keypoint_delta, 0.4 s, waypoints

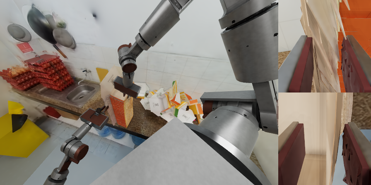R -86 451 447, -16 92 35, 90 28 -33, 23. L -247 550 422, 34 16 93, 92 15 -36, 16. Base. Head -36 43. Camera 951, 0 68 73, 100 -1 0

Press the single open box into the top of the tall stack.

R497502493507501502499498505 L500500500496499502504501498 B500500500 E501500
